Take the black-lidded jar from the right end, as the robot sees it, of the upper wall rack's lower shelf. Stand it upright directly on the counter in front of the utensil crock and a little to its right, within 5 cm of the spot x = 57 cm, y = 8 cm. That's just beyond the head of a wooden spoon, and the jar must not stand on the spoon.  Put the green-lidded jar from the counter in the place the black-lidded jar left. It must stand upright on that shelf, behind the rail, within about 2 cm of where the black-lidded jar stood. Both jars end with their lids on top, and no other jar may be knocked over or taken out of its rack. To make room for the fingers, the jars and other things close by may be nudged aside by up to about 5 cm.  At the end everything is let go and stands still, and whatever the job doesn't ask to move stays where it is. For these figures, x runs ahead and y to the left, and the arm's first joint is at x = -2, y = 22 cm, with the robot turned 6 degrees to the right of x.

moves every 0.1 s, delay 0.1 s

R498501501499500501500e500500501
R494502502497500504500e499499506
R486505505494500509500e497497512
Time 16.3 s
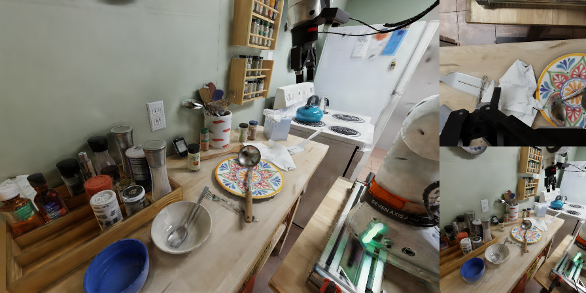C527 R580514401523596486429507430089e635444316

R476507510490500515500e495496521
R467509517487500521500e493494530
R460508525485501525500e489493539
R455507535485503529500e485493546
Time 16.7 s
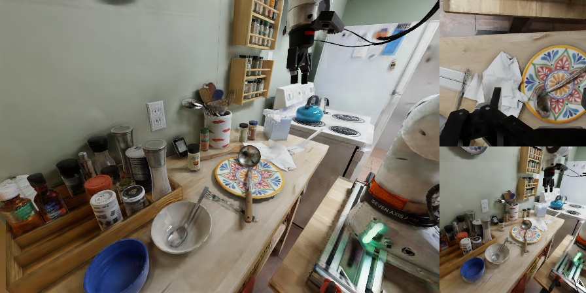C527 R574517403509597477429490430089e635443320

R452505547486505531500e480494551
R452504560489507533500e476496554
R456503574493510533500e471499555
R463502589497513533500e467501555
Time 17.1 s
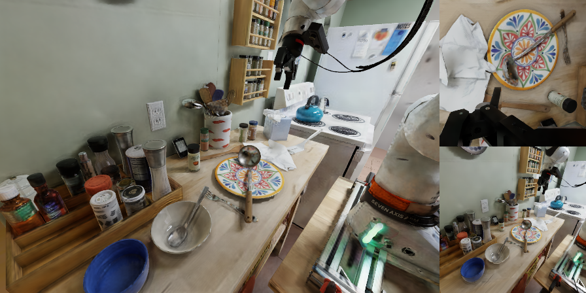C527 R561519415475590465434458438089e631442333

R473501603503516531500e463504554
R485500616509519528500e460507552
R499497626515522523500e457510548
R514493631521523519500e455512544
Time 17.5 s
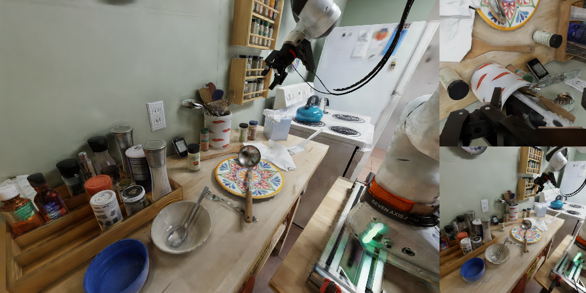C527 R555519444441577475441438449089e623442347

R528485633526523514500e453515540
R541474633531523510500e450516535
R531476599525517504500e459513525
R536466593528516500500e457514520
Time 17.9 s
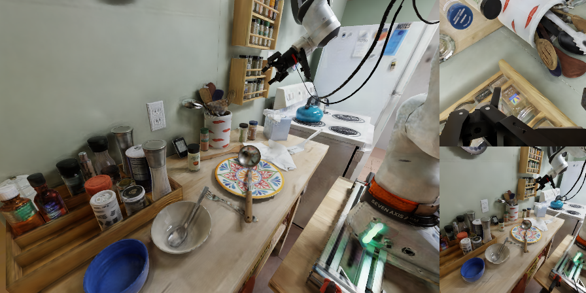C527 R564516480426566509439439450089e613445357

R537454589531516497500e456515517
R543438590536517495500e453517514
R546424582538517492500e453518511
R541414569538515489500e454518508
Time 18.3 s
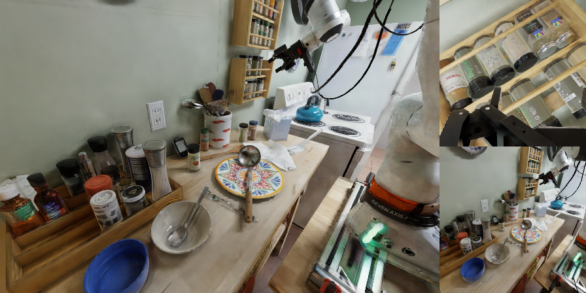C527 R578501506430558542430454446089e603449361

R531409555537513488500e456518504
R521410541534511488500e459517502
R513417528530510488500e463516500
R507428518526508489500e468514499
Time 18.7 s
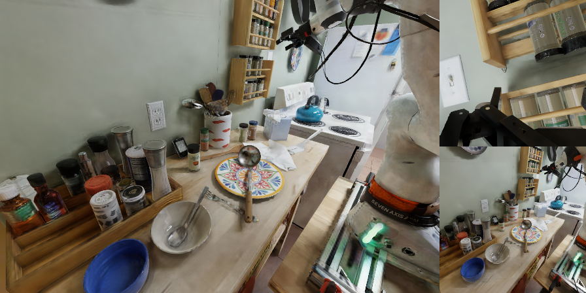C527 R589475522442543569419480444089e593452363

R502442511520506491500e475512498
R500460507514504493500e482509499
R499477504509502495500e489506500
R499487503506501497500
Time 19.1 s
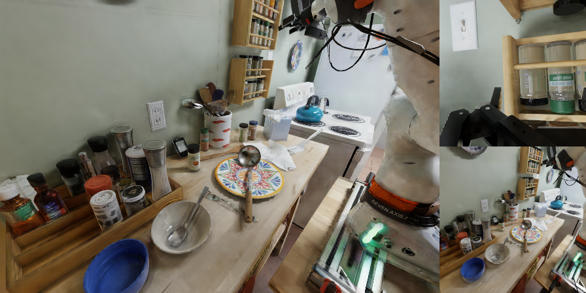C527 R591459525449533579415496447089e586455362

R499492502504500498500
R499493501504500499500
R499493501503500499500
R499493501503500499500
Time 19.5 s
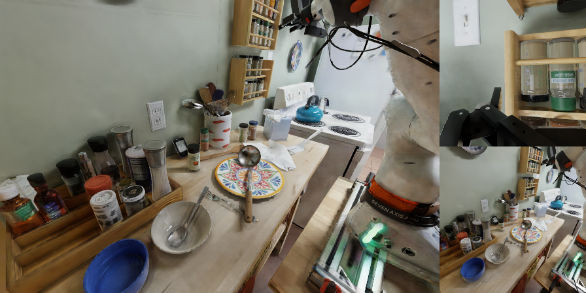C527 R591458525450533580415498448089e585456362

R498494501
R498495500
R498497500
hold
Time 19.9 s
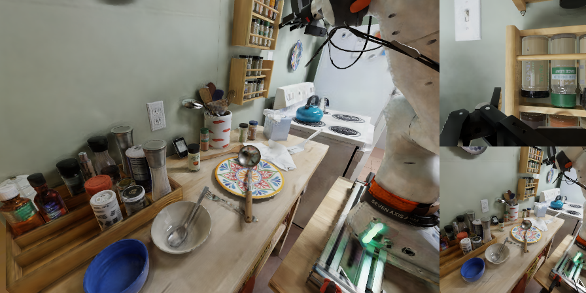C527 R591456525451531581415500448089e585456362

hold
hold
hold
R496504510503500502460
R491508521505500504460
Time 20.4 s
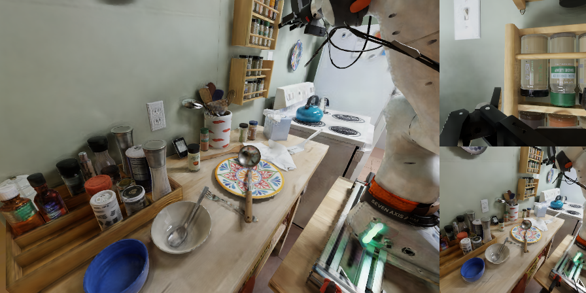C527 R590456525450531581415500448087e585456363

R487513530507500505460
R486516536507500504462
R484514535506501503469
R482510531505502502478
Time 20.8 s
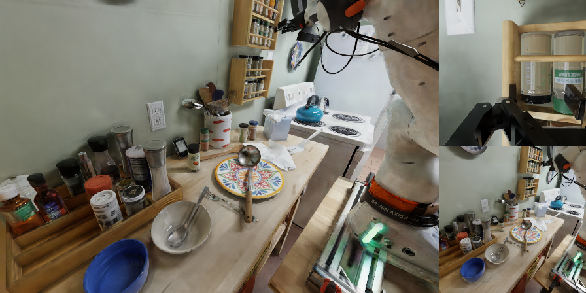C527 R586459532449522583415499448053e584459366

R482506526504502501487
R487503518503501501500
R490501514501503500508
R493500512501504500508
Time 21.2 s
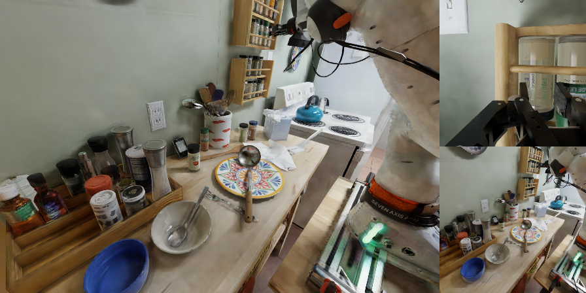C527 R580461538450518585414500449036e581463371

R495499510500504500508
R494501508497504500509
R493502507494505499508
R494503506493504499506
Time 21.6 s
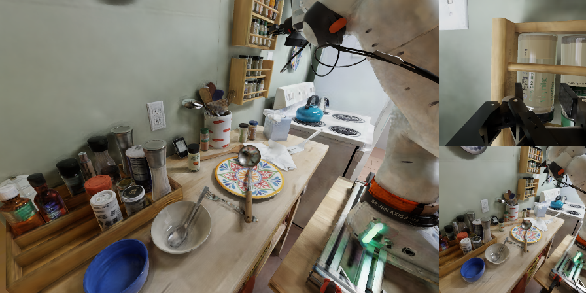C527 R578460540453517587412502452049e580465372

R495504506487505495500
R497504505481505492500
R500503507477506490500
R499503509475506489500
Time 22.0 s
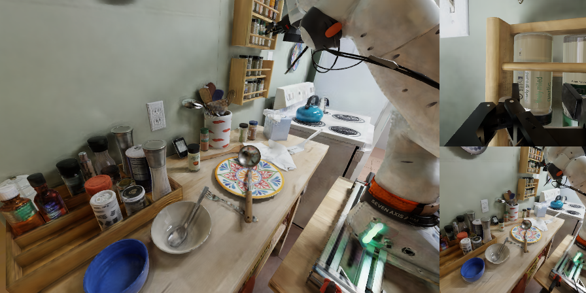C527 R577460540458529586410501456052e579466373

R499506510474506489500
R499509510473507489500
R501512509480506492500
R503513508486505495500
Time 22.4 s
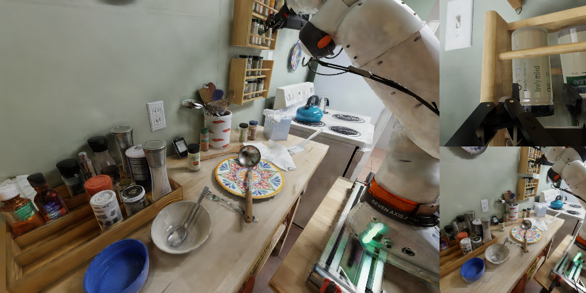C527 R575457541465550579409501459052e582470380

R503515506491504497500
R503514503493503498500
R503513501494502498500
R504512500494502499500
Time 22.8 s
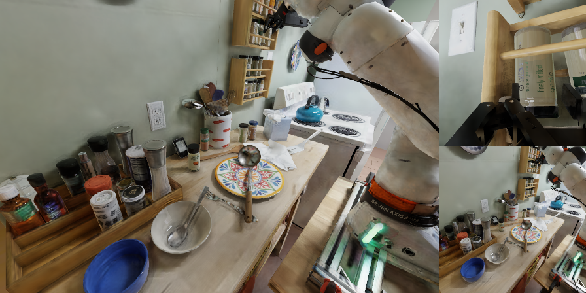C527 R575458543468555577408501461052e584472384

R504509500495502499500
R503506500497501500500
R502502500
hold
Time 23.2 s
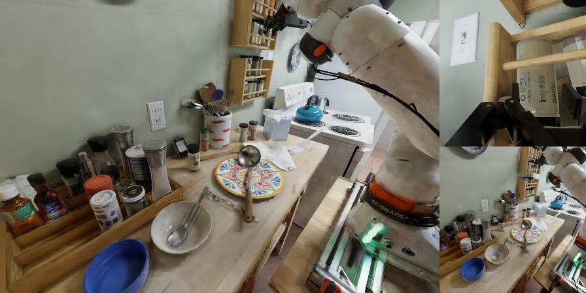C527 R576461543470559575407500463052e585473386

hold
hold
R501499500500500500460
R501499500500500500460
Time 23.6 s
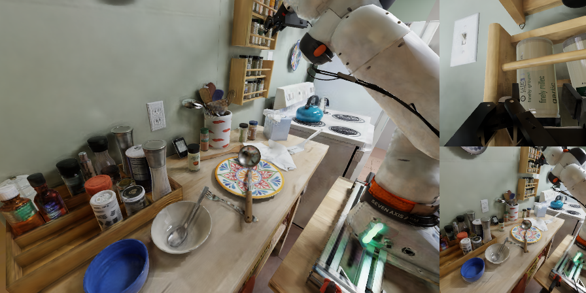C527 R576461543470559575407500463051e585473386

R501499500500500500460
R500499500500500500460
R499500500500500500460
R499500500500500500460
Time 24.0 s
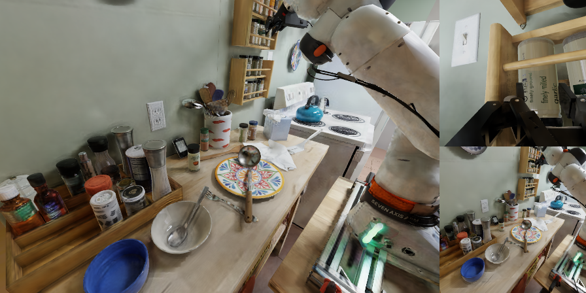C527 R576461543470559575407500463043e585473386

R503499497505500506490
R507498493510500512490
R507498492515500518490
R507498490518499521490
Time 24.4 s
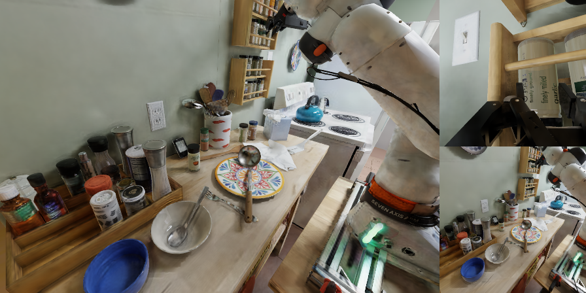C527 R577461543468555577407497463043e584472384

R508500488519499522490
R509502487519499523490
R509504486518500522490
R509505486517500521490
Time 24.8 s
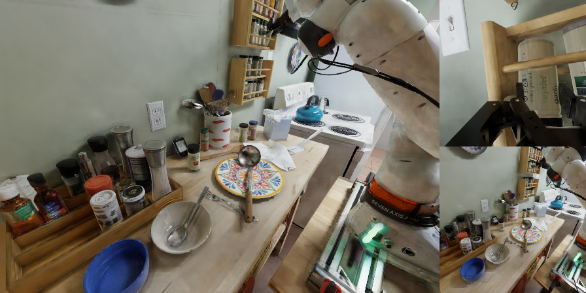C527 R577460543458533585409485461043e580469377

R507504487514501517490
R506503488512501513490
R506499488508502509490
R507497488506502506490
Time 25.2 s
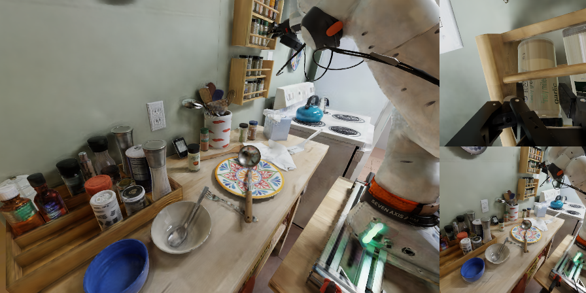C527 R578461542453516587413477457043e580466374

R509491487504502504490
R511487485504502503490
R514482482505502504490
R516478479505502505490
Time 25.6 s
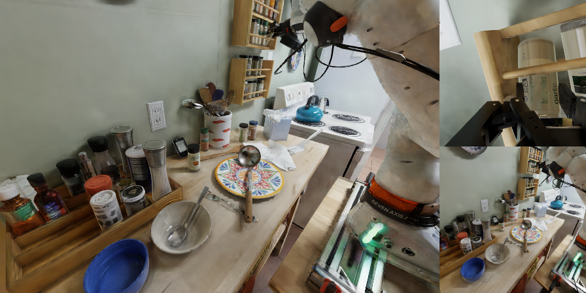C527 R578459541453513587413475457043e581464372

R517475477506502505490
R520468475507502506490
R522463474506502506490
R521467473505502505490
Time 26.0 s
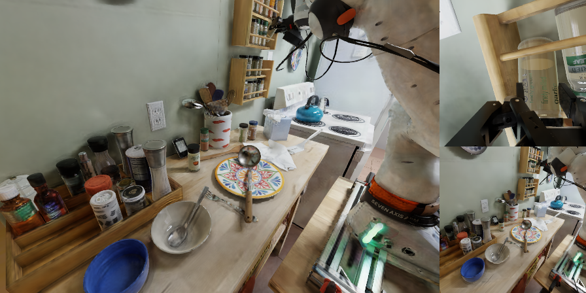C527 R581454537453509588414474456043e582461369

R526480467503502503490
R531491461
R532501459
R527517456497500499490
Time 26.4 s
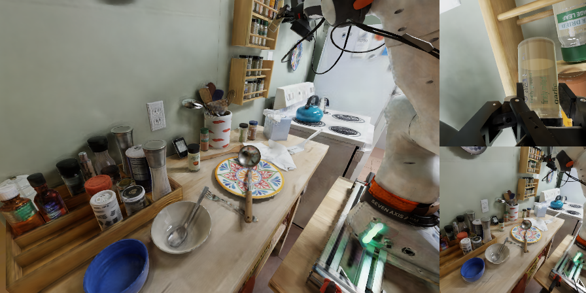C527 R587443529454505588414474456043e585456361

R520530454493500495490
R513537455491499493490
R504541455491499493490
R499542456492499494490
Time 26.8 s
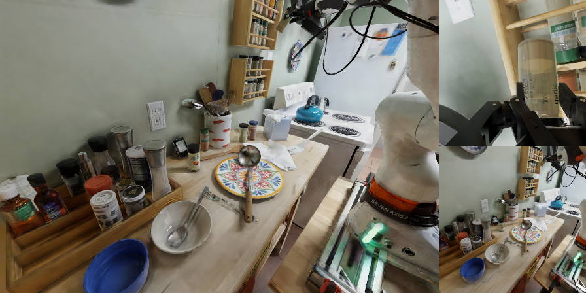C527 R592447518454512588412476458043e587451350

R498542457492500494490
R496540457493500494490
R495538456494501494490
R494536456494501494490
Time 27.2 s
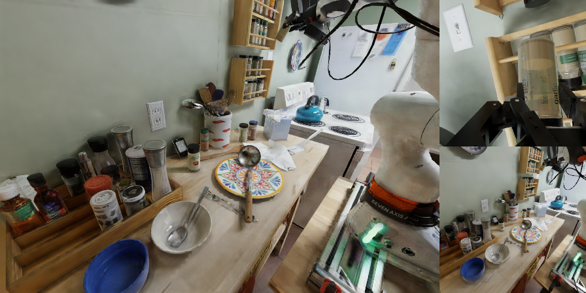C527 R589459507453522585412478457043e583451341

R494536456495501494490
R493535456495501495490
R494534457496501495490
R494533458496500496490
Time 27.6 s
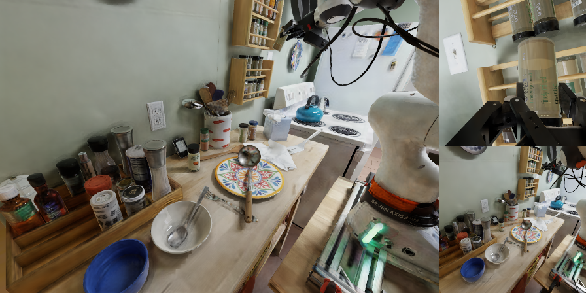C527 R584470497453531583412481457043e576455333

R493533458497500496490
R493532459497500496490
R493532459497500496490
R492531460497500496490
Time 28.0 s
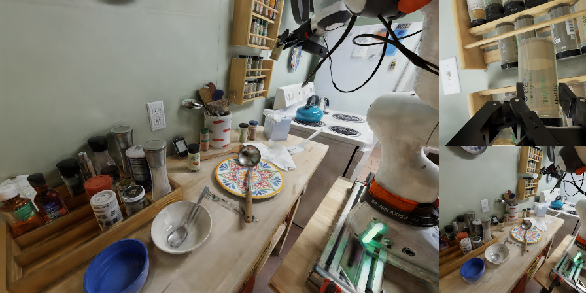C527 R579481488453537580412484456043e571459325

R493530460498500497490
R492530461498500497490
R492530461498500497490
R492529463499500498490
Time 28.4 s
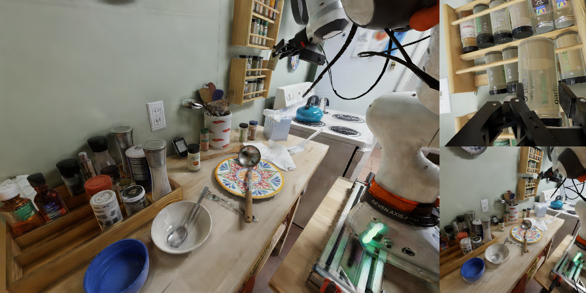C527 R574491480453543578412486455043e568463318

R492530464499500498490
R491531465499500498490
R491530467499500498490
R490530468500500498490
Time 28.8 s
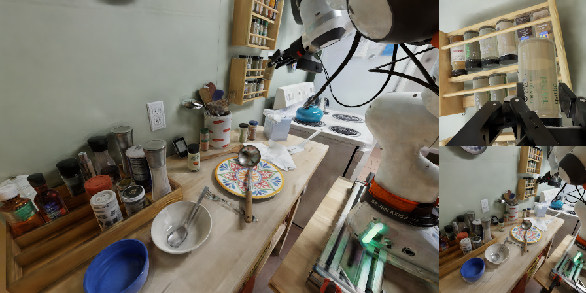C527 R568503470453549574413488452043e566468309

R490530469501500499490
R491529471501500499490
R492529472502501499490
R492529474502501499490
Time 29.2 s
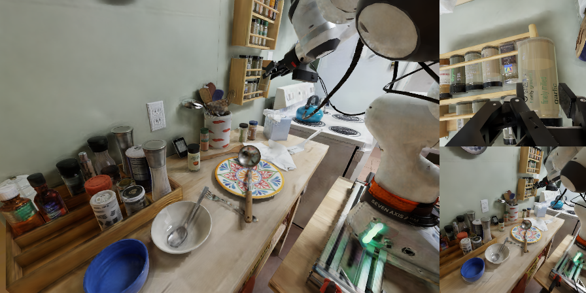C527 R562513463452553570414489450043e565472303

R493529475502501499490
R493529476503500498490
R493529478503500498490
R494528479504500498490
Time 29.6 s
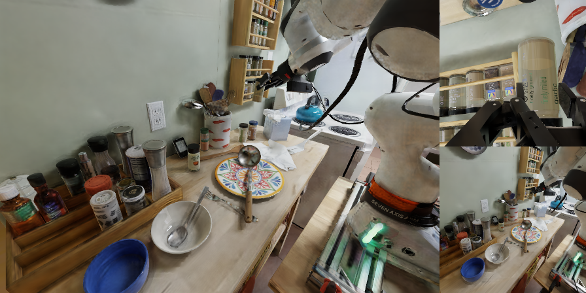C527 R554527454451558566416490447043e564476297

R494529481504500497490
R494530482504499497490
R495530484504499497490
R495530487505498497490
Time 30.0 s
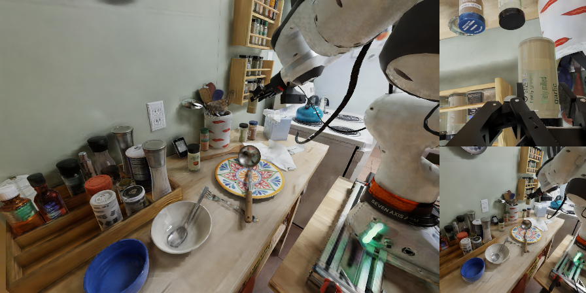C527 R547539448451561562418491443043e564479293

R495530489505498498490
R496530491505498498490
R497531496506497497490
R498531501506497497490
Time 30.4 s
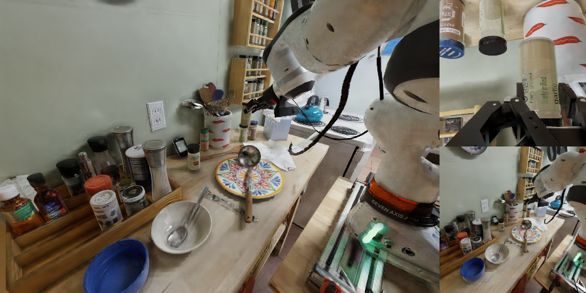C527 R540552443449563558421492439043e562482293

R499529507506497497490
R502517510506499498490
R503511516507498499490
R503506518507498500490
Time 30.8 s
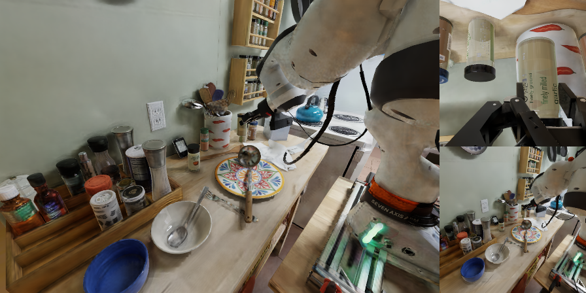C527 R537564441448565555424495435043e559485295

R504504519507498501490
R506503518507498501490
R507500517507498501490
R507498515507499501490
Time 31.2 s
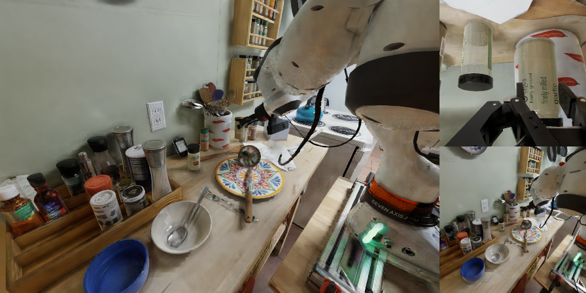C527 R534569444446565553427496432043e556487299

R508496514506500500490
R507496513506500500490
R507496513506500501490
R508495513507500501490
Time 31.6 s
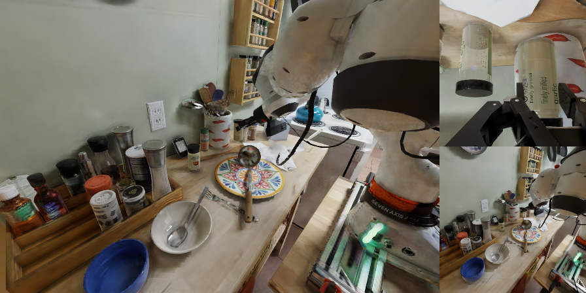C527 R533572445445565552429496430043e554488302

R510493512507500501490
R511491511507501501490
R512488510506501501490
R511488509506501501490
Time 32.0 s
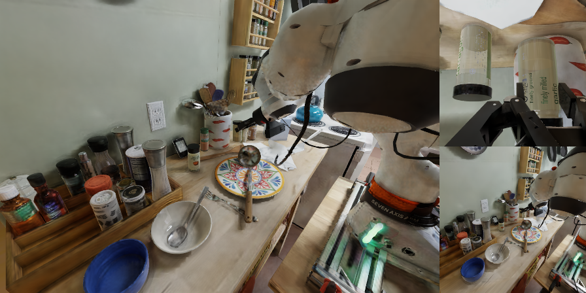C527 R533574446445565552430497429043e552489304

R511487509506502501490
R512487509506502501490
R512488508505502501490
R511491505504502500490
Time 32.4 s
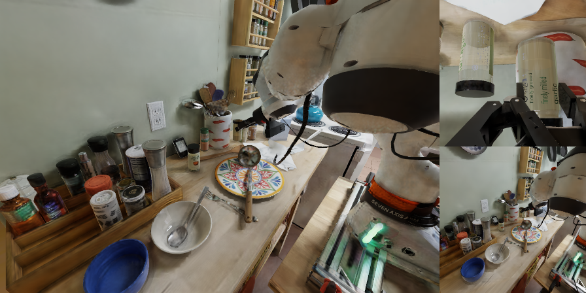C527 R533572447444563553430498429043e552490304

R508494502
R504498499
R500499498
R499500497
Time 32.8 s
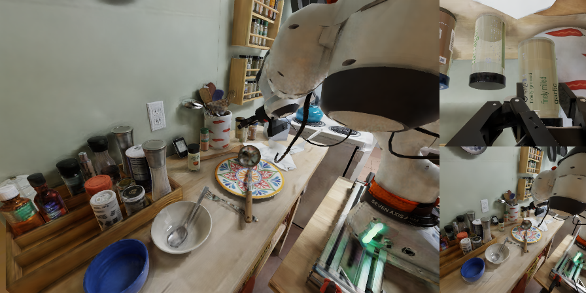C527 R536571449445562556429500430043e552489304

R498500496
R498500497
R498500497
hold
